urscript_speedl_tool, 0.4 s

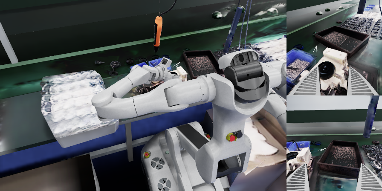R 467 906 1082, -30 36 88, 95 3 31, 119. L 187 943 1134, 51 55 66, 77 5 -64, 68. Camera 1081, 0 71 71, 100 0 0

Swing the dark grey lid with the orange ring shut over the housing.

speedl(in_tool([0.000, 0.000, 0.000, 0.00, 0.00, 0.00]), a=5) # right
rq_move(2) # right
speedl(in_tool([-0.011, -0.012, -0.026, 0.39, 0.44, -0.39]), a=5) # left
rq_move(108) # left
